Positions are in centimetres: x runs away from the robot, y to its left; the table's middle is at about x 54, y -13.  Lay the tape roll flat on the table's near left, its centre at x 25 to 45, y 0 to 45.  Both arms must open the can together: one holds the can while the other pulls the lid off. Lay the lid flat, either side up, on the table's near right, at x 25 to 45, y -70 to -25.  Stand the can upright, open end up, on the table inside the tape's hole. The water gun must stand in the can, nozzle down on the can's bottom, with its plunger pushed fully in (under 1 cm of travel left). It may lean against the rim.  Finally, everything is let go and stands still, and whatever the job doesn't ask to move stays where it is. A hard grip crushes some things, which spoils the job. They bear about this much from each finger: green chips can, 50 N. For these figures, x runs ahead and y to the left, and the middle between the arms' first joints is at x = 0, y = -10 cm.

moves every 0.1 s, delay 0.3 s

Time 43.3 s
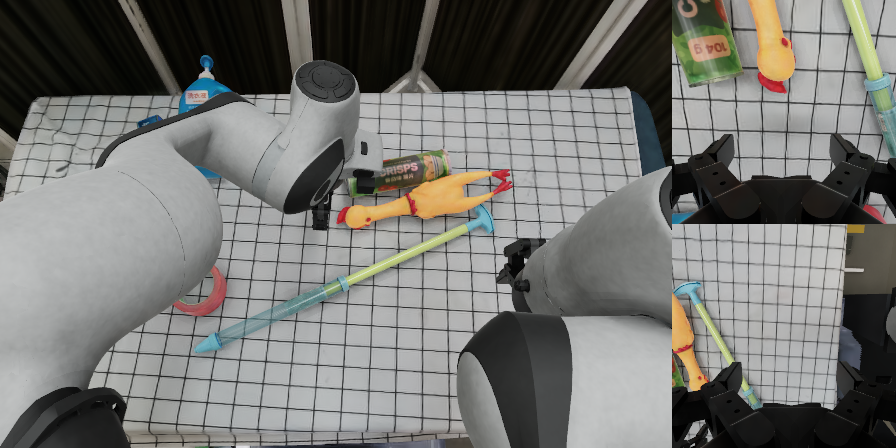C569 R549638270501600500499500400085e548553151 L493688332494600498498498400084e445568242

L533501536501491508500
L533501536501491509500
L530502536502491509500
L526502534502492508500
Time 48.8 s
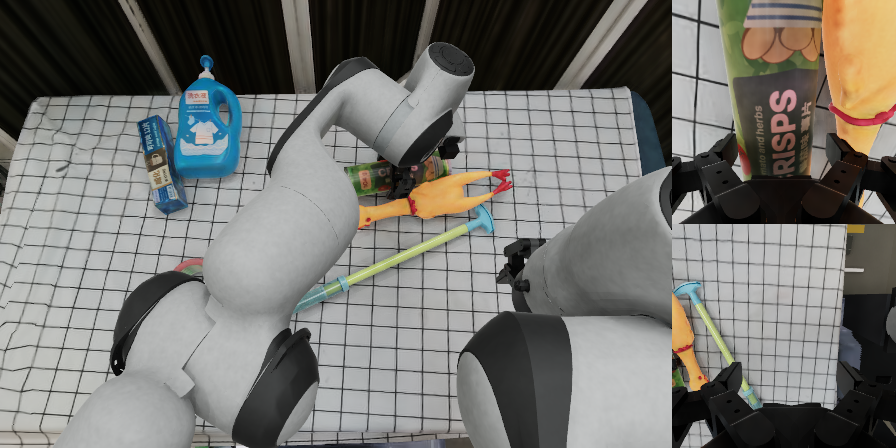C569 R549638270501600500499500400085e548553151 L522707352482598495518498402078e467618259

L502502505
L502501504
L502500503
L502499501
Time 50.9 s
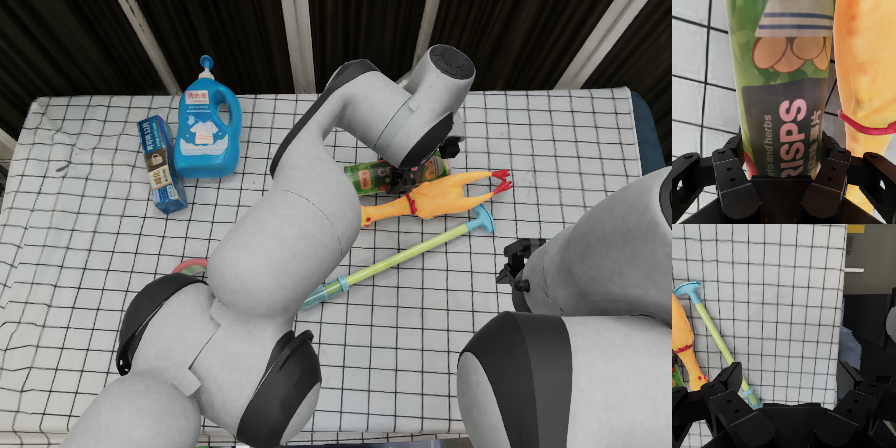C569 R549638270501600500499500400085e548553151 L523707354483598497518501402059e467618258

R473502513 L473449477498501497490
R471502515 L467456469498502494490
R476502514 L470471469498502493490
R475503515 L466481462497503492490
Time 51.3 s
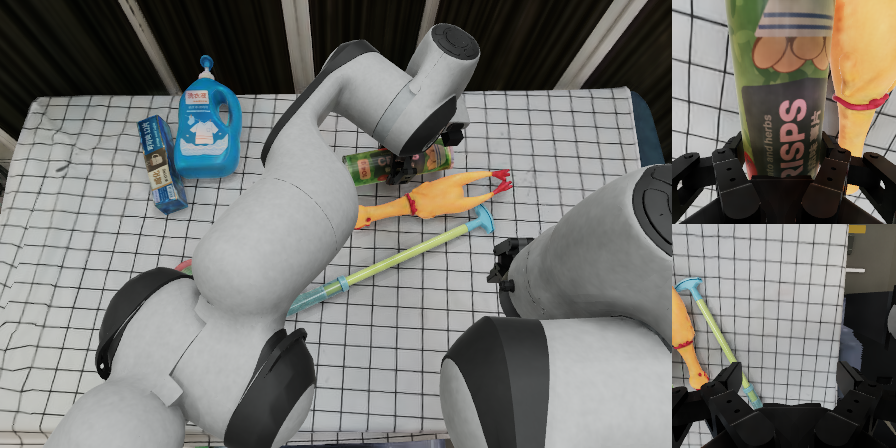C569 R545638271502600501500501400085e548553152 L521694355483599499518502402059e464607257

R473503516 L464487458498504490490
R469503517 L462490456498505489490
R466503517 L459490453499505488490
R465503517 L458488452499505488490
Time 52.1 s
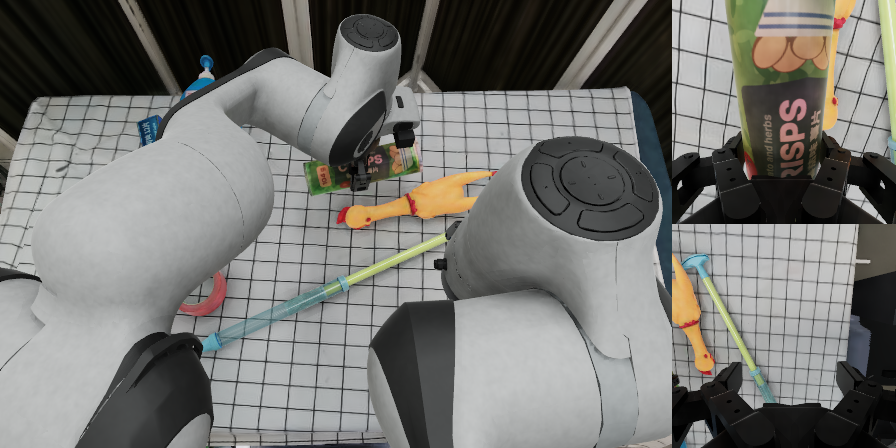C569 R531639277502600501500501400085e547550159 L502685344499600498515498401059e448576249

R466504517499502502500 L459487452502505487490
R466504517 L459487453502505487490
R465504517 L458488454503505487490
R465503517 L458488455503505486490
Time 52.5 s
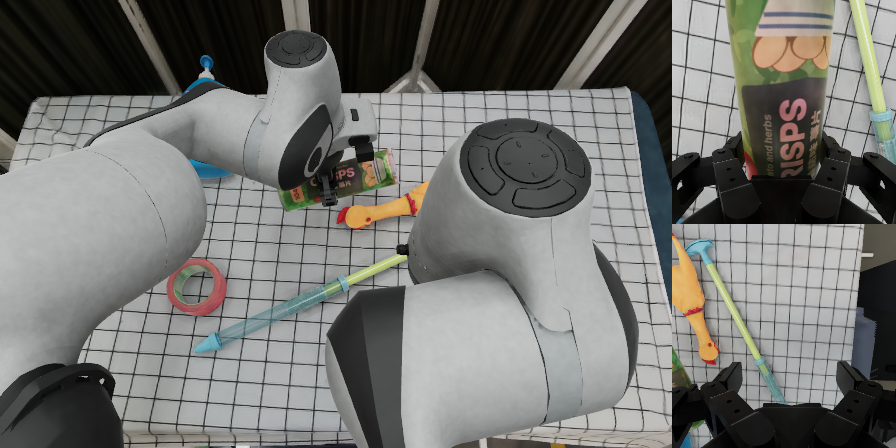C569 R523639280502600501499501400085e547548165 L491683335512599497512496401059e439566242

R465503517 L458488455504504486490
R465504517498501502500 L457489455504504486490
R465504516498501502500 L457489456504504487490
R464504517498501502500 L457490456505504488490
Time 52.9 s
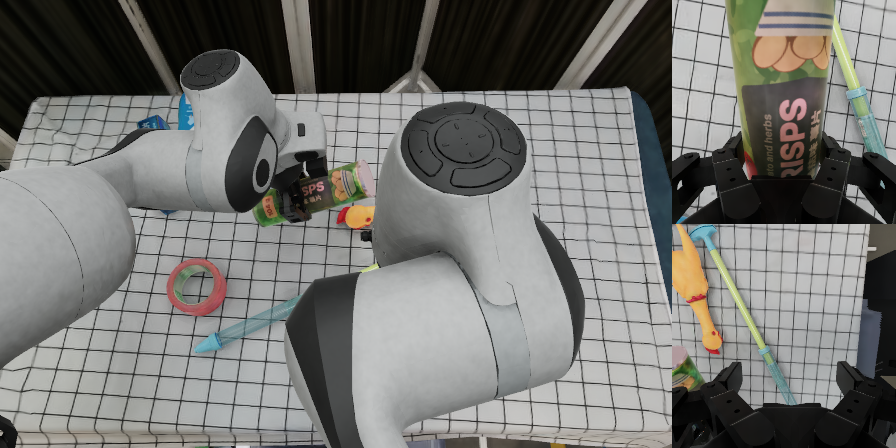C569 R515639283502600501499501400085e545547170 L480680327528596496507494400059e431558234

R464504517499501503500 L458491455504504488490
R464504517499501503500 L459491454503504488490
R464504516499502502500 L459491453502504488490
R464504516 L459493454502504488490
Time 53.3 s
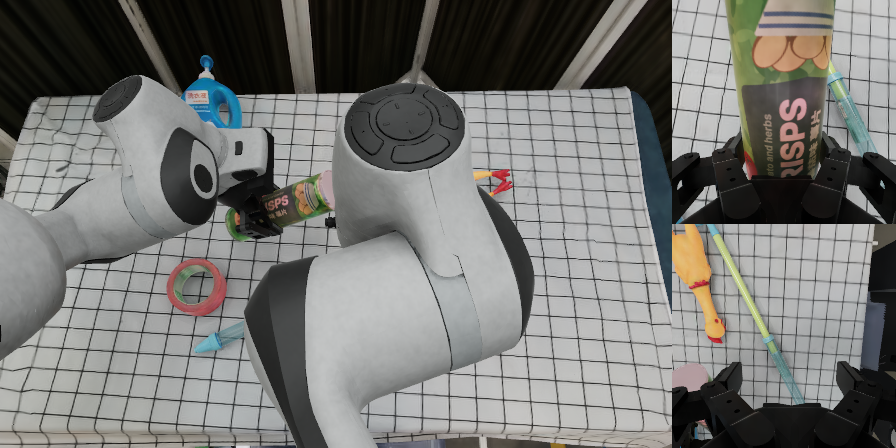C569 R507639287502600501499501400085e544546176 L469677320543590498503496400059e426554226

R464504516 L458496454502504488490
R473503513 L470498462502503492490
R476503513 L473502465502502493490
R478503512 L478503467502502494490
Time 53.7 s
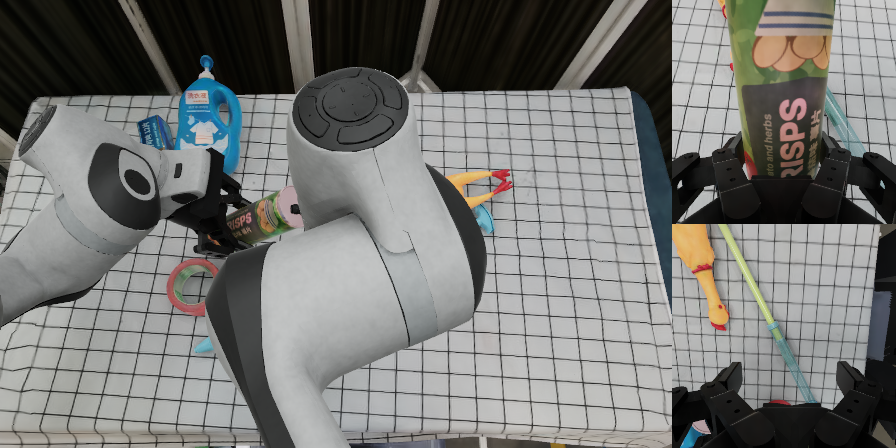C569 R499640290502600501498501400085e543546182 L458675312556583496498497400059e423551220

R479503512 L480504467502502494490
R482503510 L484503471501501496490
R484503509 L485504472501500497490
R486503509 L488504474501500497490
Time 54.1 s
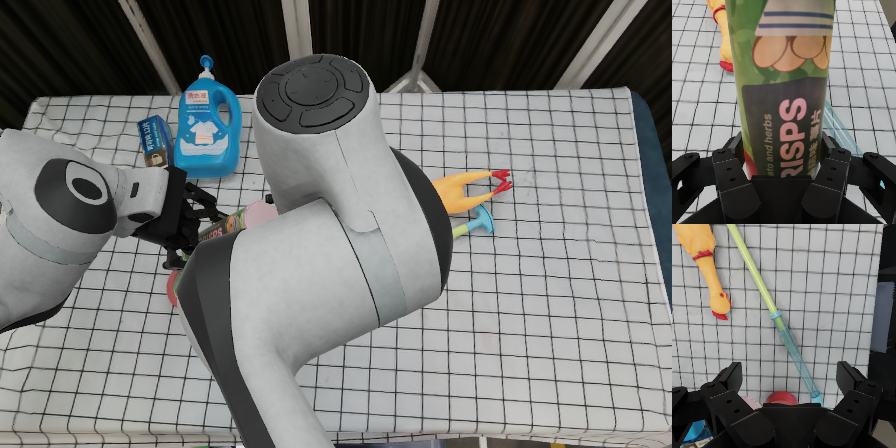C569 R493640292501600500498500400085e542545186 L450676307562578495495498400059e420550219

R487503509 L489504475
R487503509 L490504475501500498490
R488503509 L490504477501500498490
R489503508 L491504477
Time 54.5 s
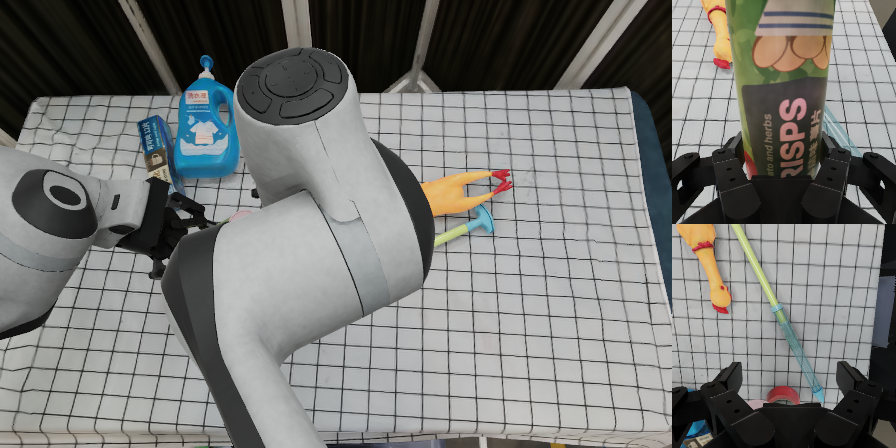C569 R490640293500600500497500400085e541546189 L447677304564576495494498400059e419550218

R489503508 L491505477501500497490
R490503508 L492505478
R492503508 L494504480
R494502507 L497504482
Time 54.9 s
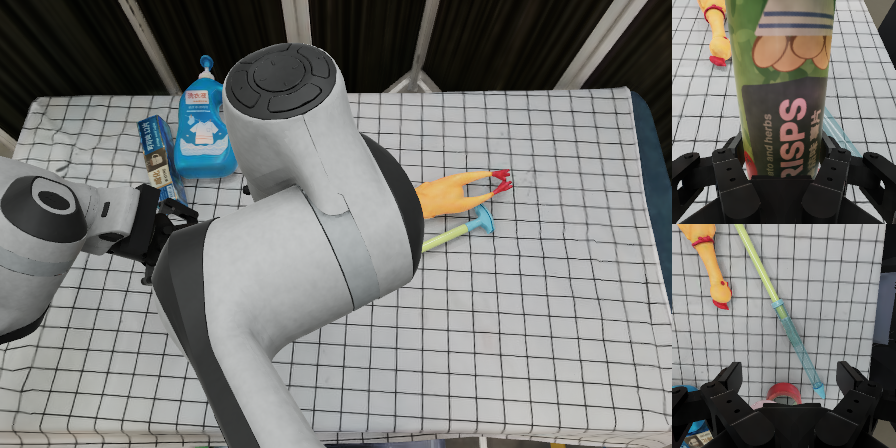C569 R488640294499600499497499400085e541546190 L444678302565575495493499400059e418550218

R495502507 L499503483
R495502506 L500503483
R495502505 L499502485
R496502504 L498500488
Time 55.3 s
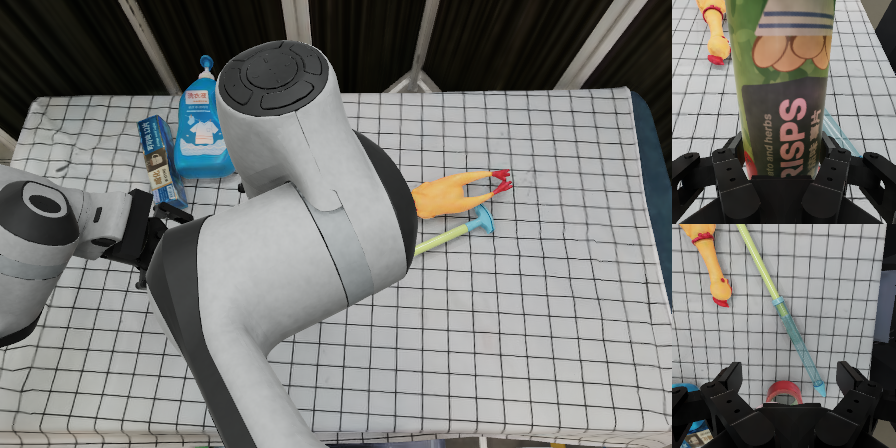C569 R487640295500600499497499400085e540546192 L443679301567574495493499400059e418550218

R498502503 L499497493
R500501501 L500496498
L501497501
R502499499 L501499502
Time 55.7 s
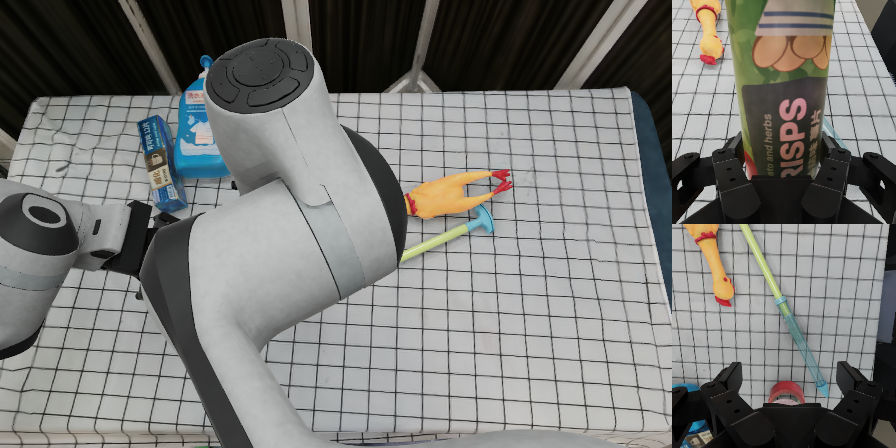C569 R486641296501600500497500400085e540546193 L443680297567574495494499400059e418550217

R502498499 L500502502
R502498499 L500503502
R502498499 L499503502
R502499499 L499503502
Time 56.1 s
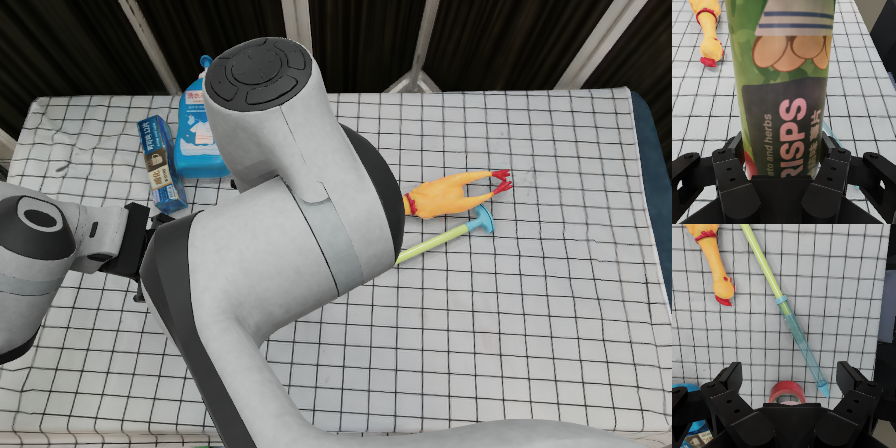C569 R486641296501600499497500400085e540546194 L443678297567574496493500400059e419549215

R502499499 L499503502
R502499499 L500503502
R502499499 L500503501
R502499499 L500503501
R495500499 L501506501
R488501499 L501509500
R476503499 L501514499
R465505500 L501517499
R456508501 L502519498
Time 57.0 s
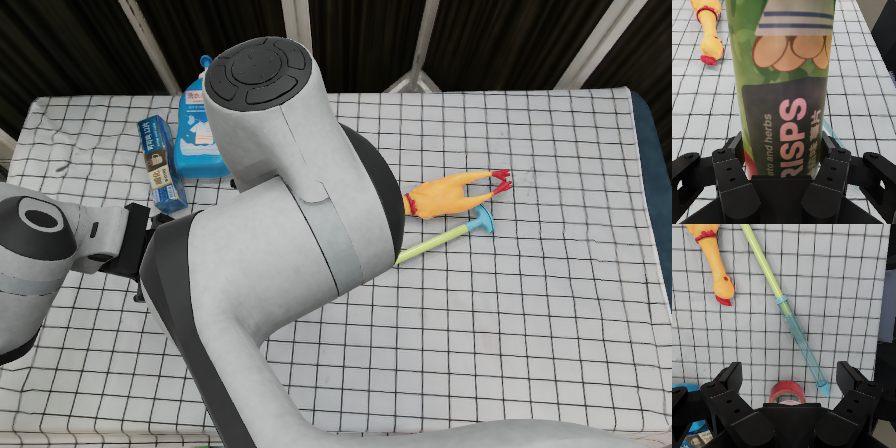C569 R486641296501600500497500400085e540546194 L443679297567574496494500400059e418550216

R452511503 L503520498
R451513505 L507514498502502497490
R452513507 L511508499502502495490
R453513508 L508504500501502488490
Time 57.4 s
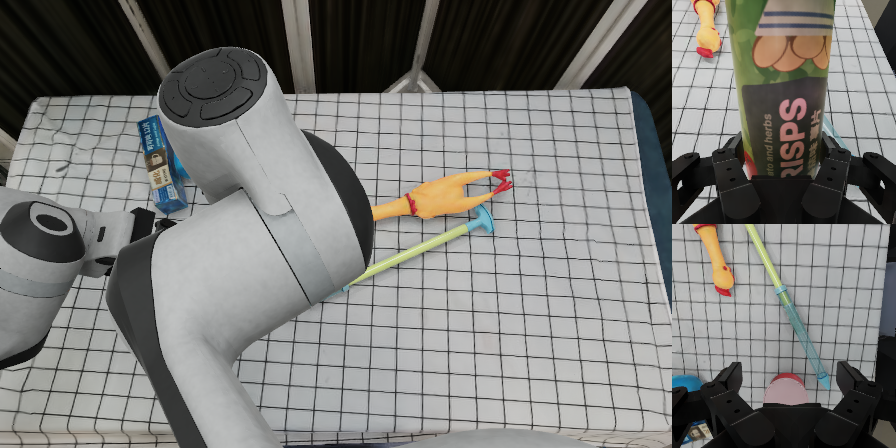C569 R476641295501600502497502400085e538546196 L443684296566575496495498400059e417551219

R453513507 L503501501501502483490
R452513507 L496501501500502477490
R452513506 L489502504500502473490
R452515505 L485504507500501471490
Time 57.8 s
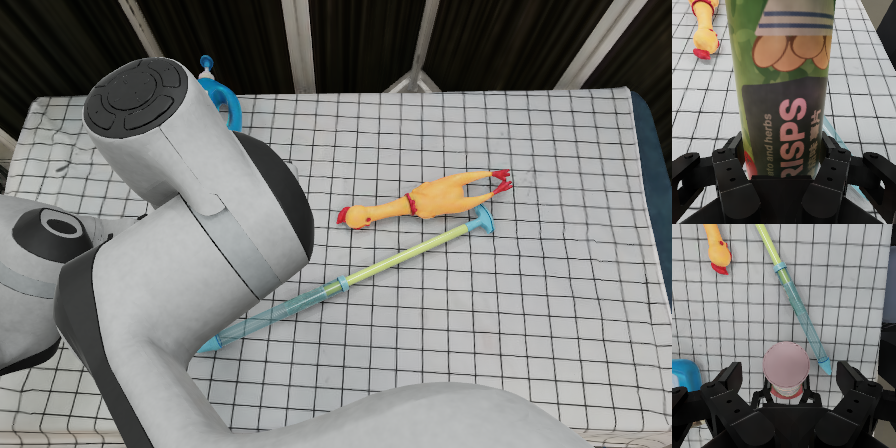C569 R464643295501600502497502400085e535548203 L446686295572570496495499400059e415553223

R452516505 L483506509500501470490
R454520505 L483509509500501469490
R455523505 L484510509500502469490
R467519504497500501500 L488508509501502477490
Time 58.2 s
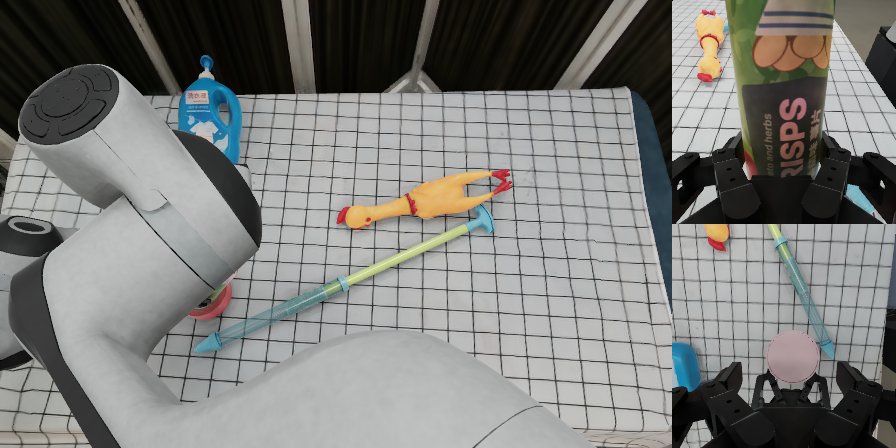C569 R452646296501600502497502400085e532551211 L442686294587549495495498400059e407558230

R471521504 L490510508501502483490
R474521505 L492509507501502487490
R476520504 L493506505501503489490
R480517503 L493502503502503491490
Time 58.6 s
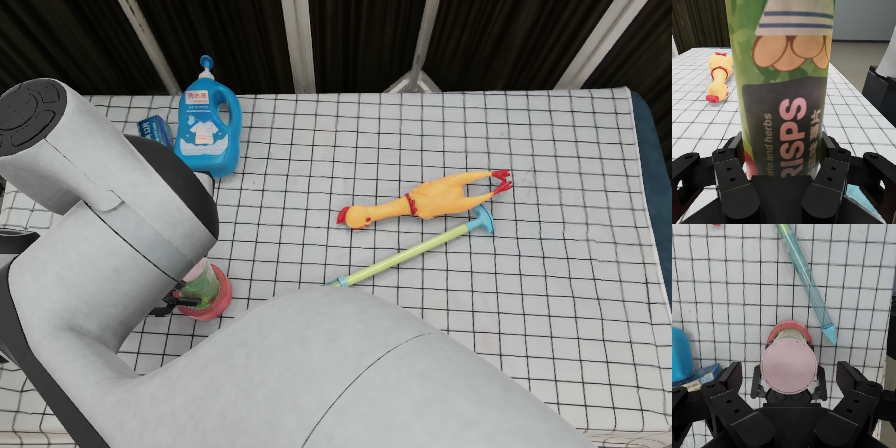C569 R442651296501600501497501400085e528554218 L438690295596527496496498400059e396568240

R484517502 L493500502502503494490
R487516503 L494500500502503497490
R490516503 L495499500502503498490
R490516502 L495499499502503498490
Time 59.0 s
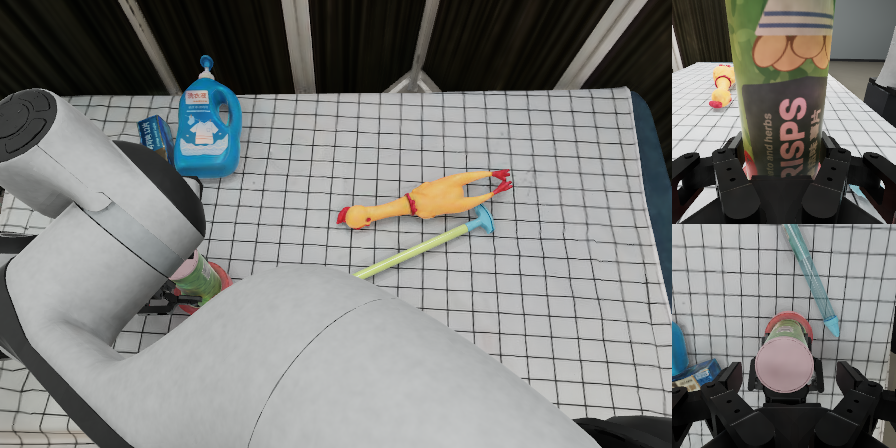C569 R438655296501600500497500400085e526556222 L438692297598519496496498400059e392574244

R491516502 L495499499502503498490
R491516502 L495500498501503499490
R491516502 L496501498
R492514502 L498502497
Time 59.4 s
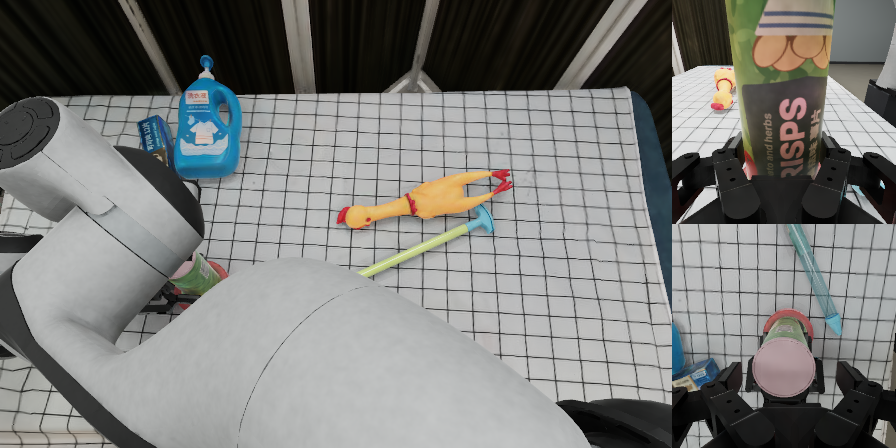C569 R437658297501600500497500400085e525558223 L438691297598518496496499400059e391575244

R493511501 L500501497
R494509502 L501501497
R494507502 L501500498
R494506502 L501499498
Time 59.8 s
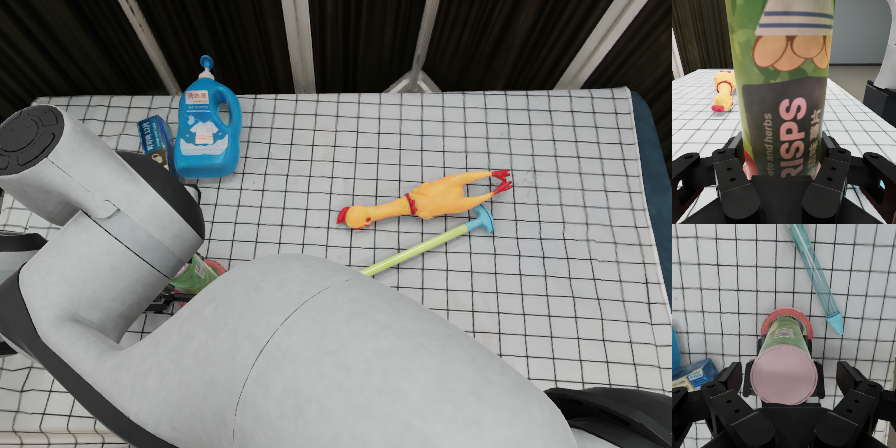C569 R436660297501600500497500400085e524558224 L436691297598517495494500400059e390576245

R494506502
R495506502
R496505502
R498503502
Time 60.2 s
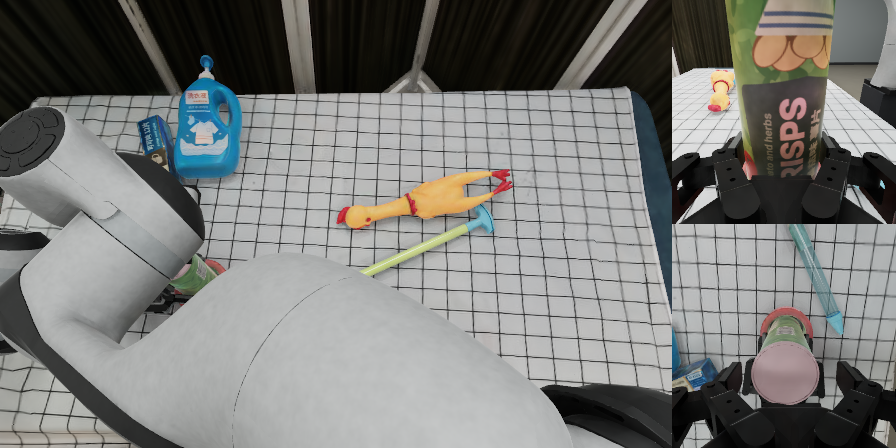C569 R436661296500600500497500400085e524559225 L437692297598517493493500400059e391576245

hold
hold
R501498500
R501498499
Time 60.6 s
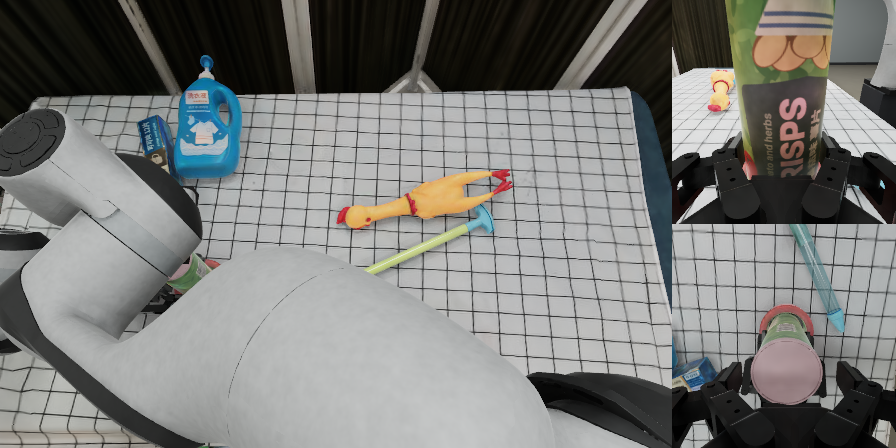C569 R435662297500600499497499400085e523560226 L437692297598517493493500400059e391576245

R502499499
R502499498
R502499499
R502499499
R502499499
R502499499
R502499499500500500460
R502499499500500500460
R502499499500500500460
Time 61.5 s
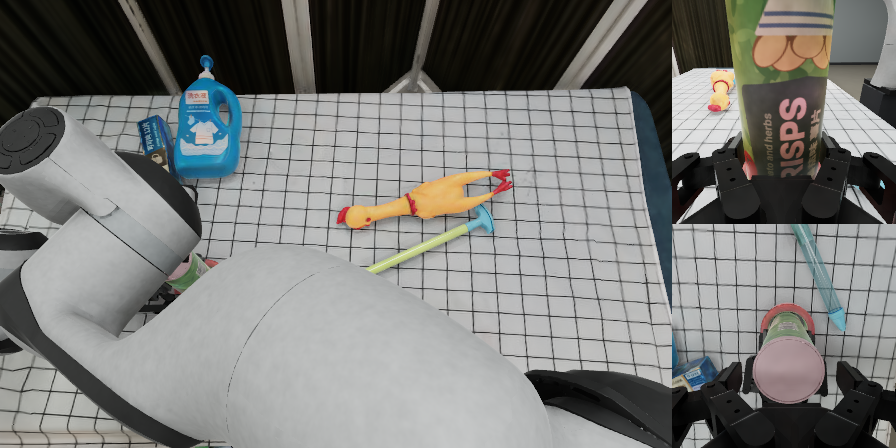C569 R434662297500600499497499400085e523560226 L437692297598517493493500400059e391576245

R502499499500500500460
R502499498500500500460
R502499498500500500460
R502497498500500500460
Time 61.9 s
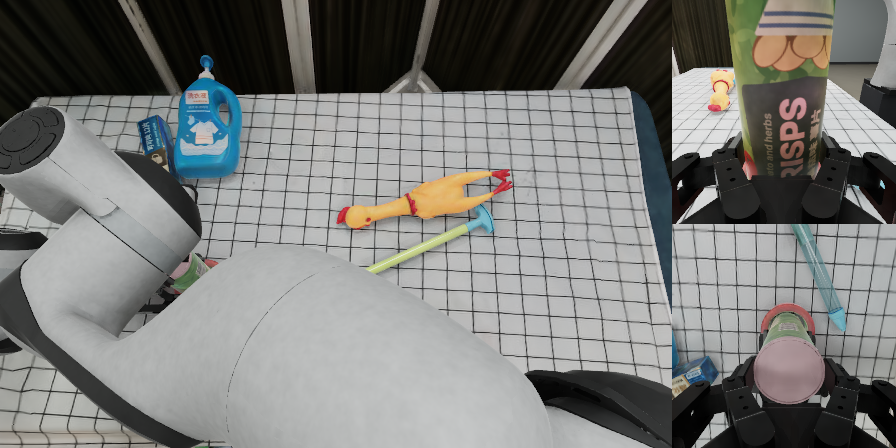C569 R434662297500600499497499400061e523560226 L437692297598518493493500400059e391576245

R502496498
R502492499
R501488499
R501479499
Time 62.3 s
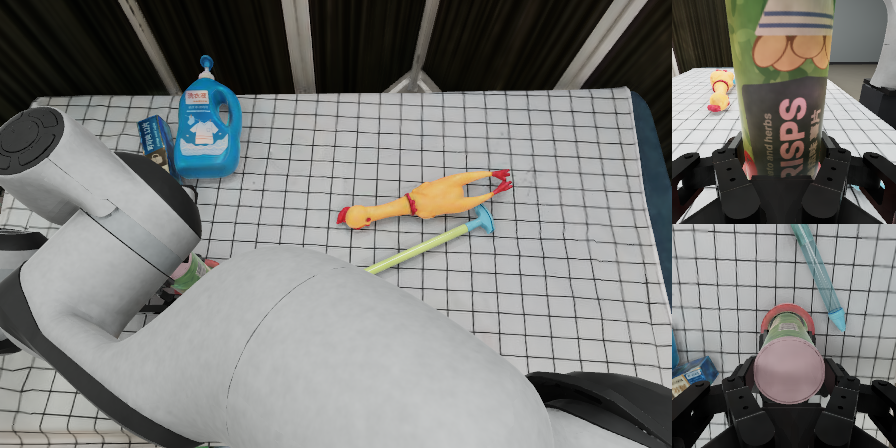C569 R435662297500600500497500400061e523560226 L437691296598518493493500400059e391576245

R501470500 L500502501
R501472500 L499504501
R500475501 L498507502
R499479501 L496511502
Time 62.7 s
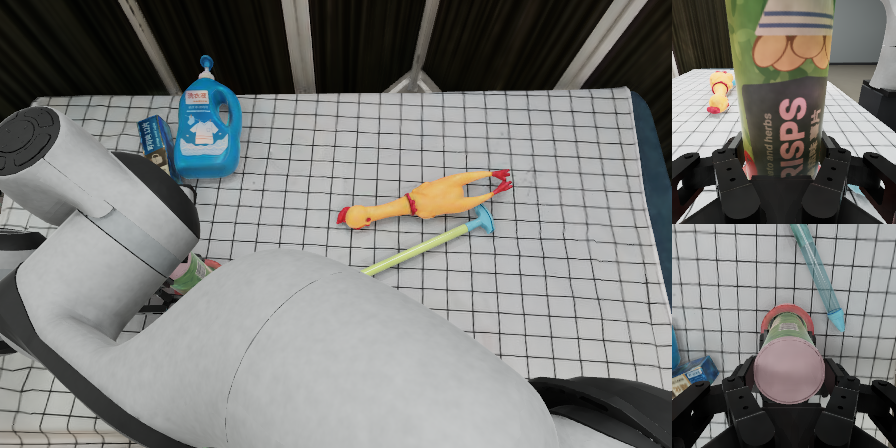C569 R435660297501600500497500400061e523559225 L437690296598517493493500400059e391575244

R499481501 L496513502
R499482501 L496513502
R499482501 L496513502
R499483501 L496514502
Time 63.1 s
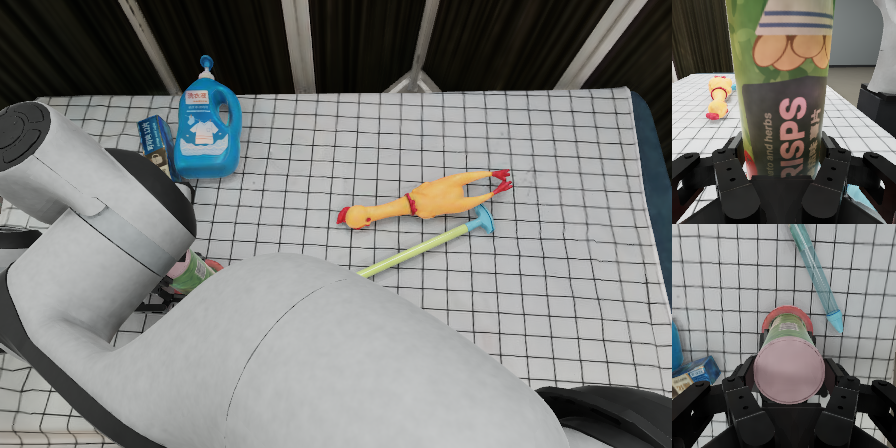C569 R435659297501600500497500400061e523559224 L438688296598516492492500400059e392574244

R499485502 L495516502500498502490
R499489502 L495519502499497503490
R500496500 L496517502
R500511496 L499509502
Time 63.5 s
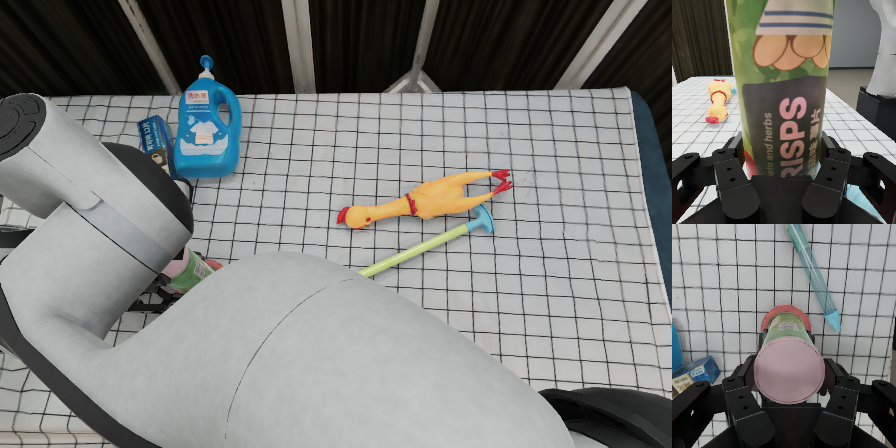C569 R435655297501600500496500400061e524558223 L438687296598516492492501400059e392574244

R499522495 L501503504
R498523496 L501500505
R496518498 L501499506
R494510501 L501499506
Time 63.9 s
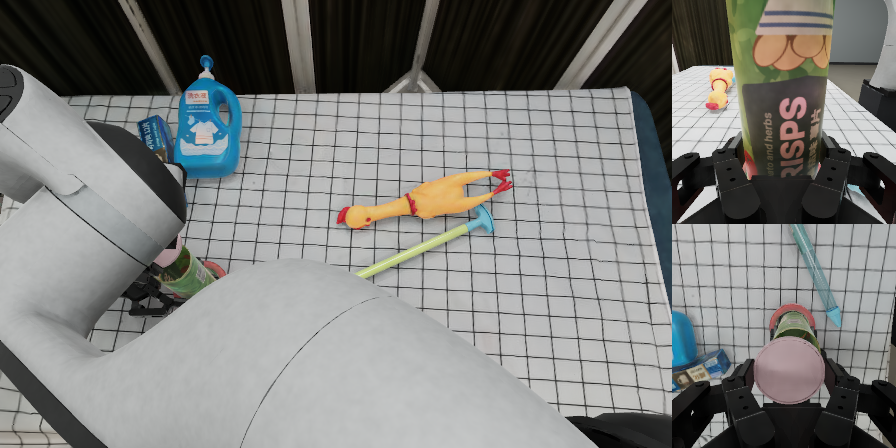C569 R436649297500600501497501400061e525557222 L436692295598518494494498400059e391575244

R495503503 L501499506
R497498503 L501499505
R499495503 L501499504
R500495502 L501499502
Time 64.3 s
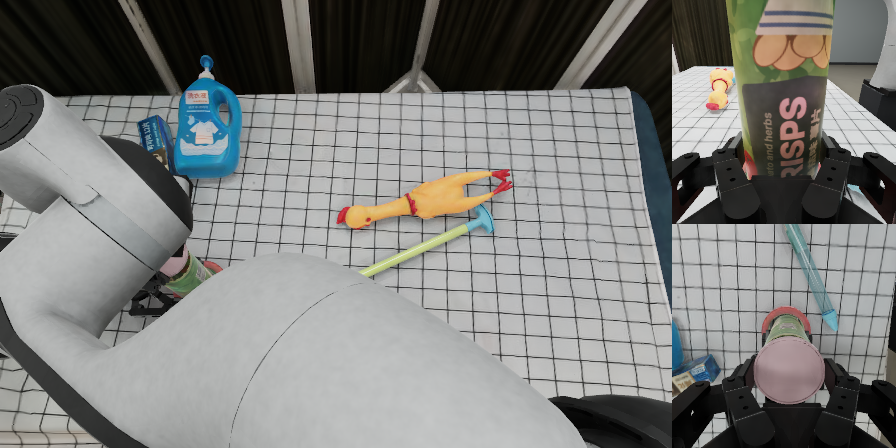C569 R435655296500600499497499400061e524558223 L436692296598518494494499400059e391575244

R500496502
R501497501
R502498500
R502499500
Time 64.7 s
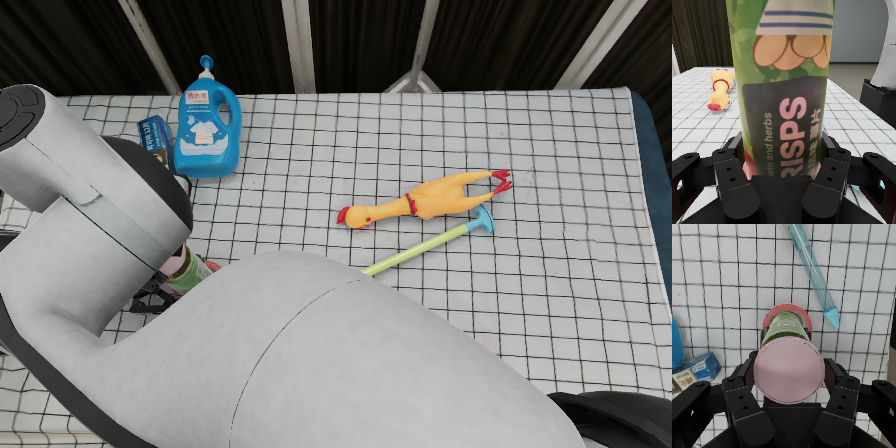C569 R435654297499600499497499400061e524558224 L437692296598518494494499400059e391576245

R502499499
R502499499
R502499499
R502499499
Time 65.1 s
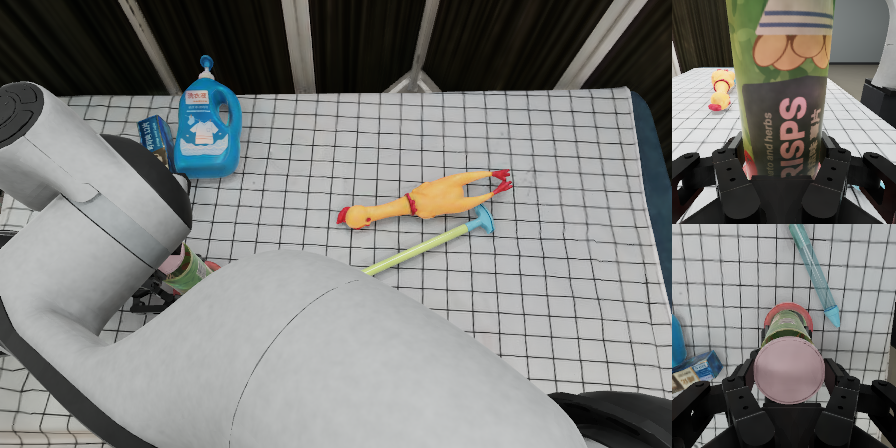C569 R434654297499600499497499400061e524558224 L437692297598517494494500400059e391576245

R502499499
R502499499
R502499499
hold
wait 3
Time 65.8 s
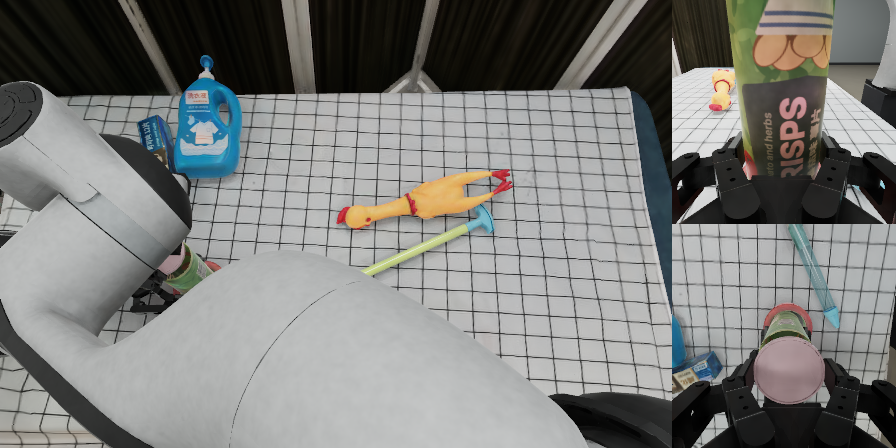C569 R435654297500600499497499400061e524558224 L437692297598517494494500400059e391576245

hold
R508502500 L500500500500500500525
R516503499 L500500500500500500525
R530505498 L500500500500500500525
R541505496 L500500500500500500520
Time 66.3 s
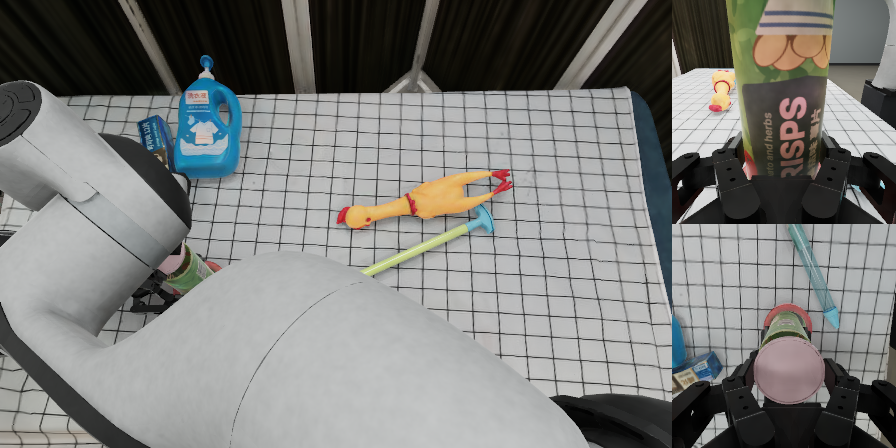C569 R435654297500600499497499400061e525557223 L437692297598517494494500400059e391576245

R547506495 L498489500500499505507
R548507493 L497479500499498509500
R543508492 L495465500498497514500
R539509492500500503490 L494454498496495519500
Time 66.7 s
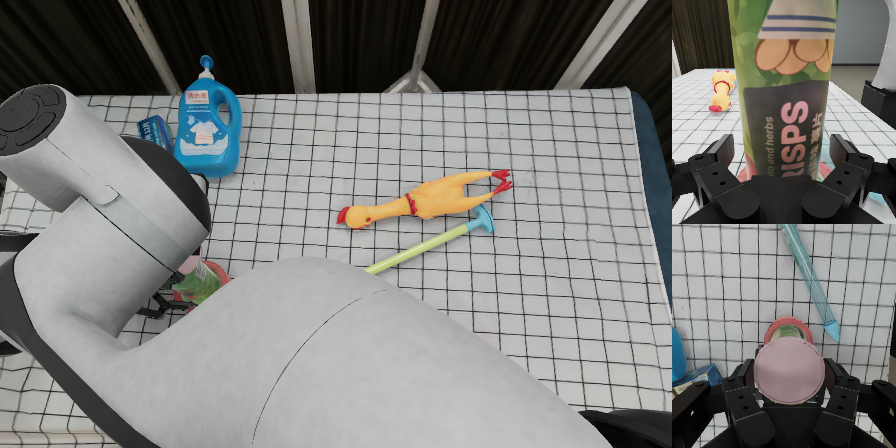C569 R444655297503600499497499400061e527555220 L437691297598517494494500400084e391574244

R532509493500500503490 L495452495496494521500
R529510494500501504490 L496449493495494523500
R528510495500501504490 L497450491495493523500
R527510495500501504490 L497456490495493522500
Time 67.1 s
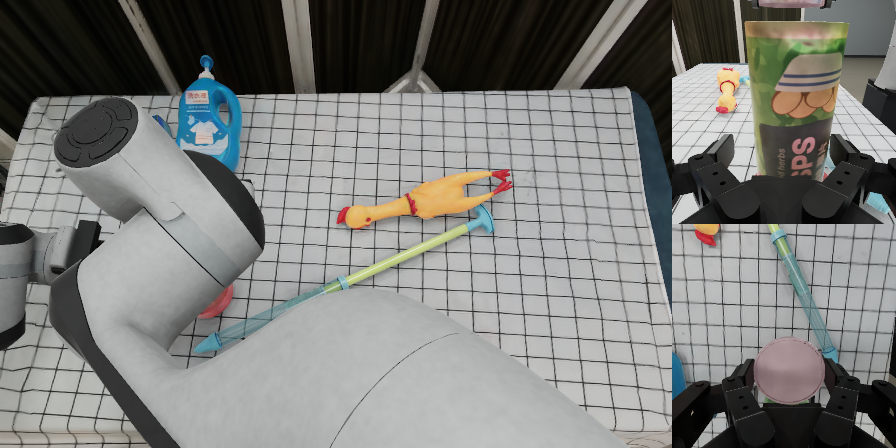C569 R457658296504600500498500400061e531552214 L434681299596527496497498400084e397566237

R530511496500501504490 L499457489495493523500
R532512495500501504490 L500458488495493525500
R527510496500501504490 L500467487495495523500
R530512496500501504490 L511475486495495524500
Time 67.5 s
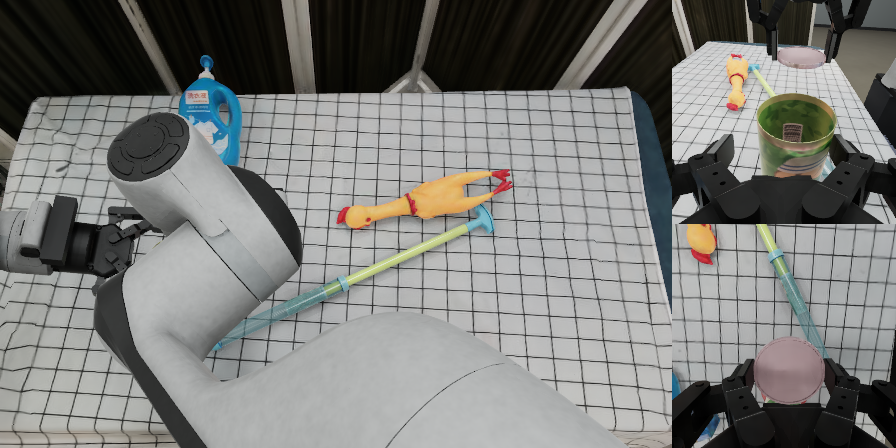C569 R466661294504600499498499400061e534550211 L434666300590543501504495400084e408554222

R533513496501500504490 L521483486495495525500
R537515495501500504490 L532494486495495525500
R541516495501501504490 L538500485495496524500
R542516494501501504490 L539504485495496523500
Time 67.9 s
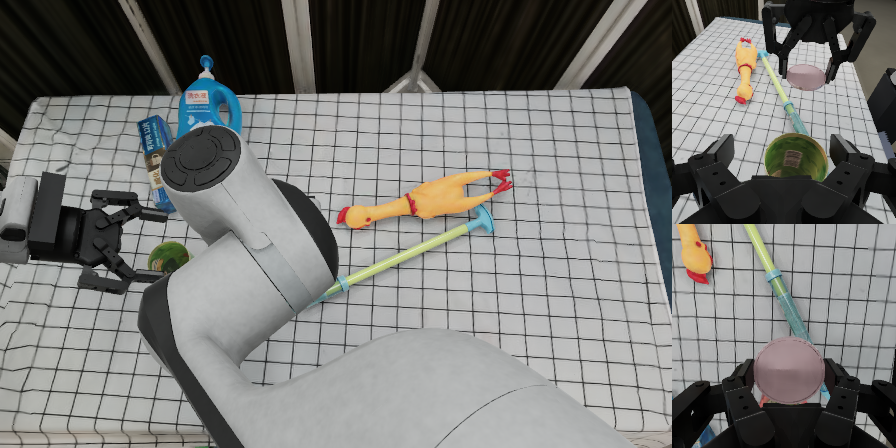C569 R475666293504600499498499400061e536549208 L437655300581558505511492401084e418547207

R542515495501501504490 L537506486496495523500
R541515495501501504490 L534510488497495523500
R541515495501501504490 L531514489497495523500
R540515495501501504490 L528520490497495523500
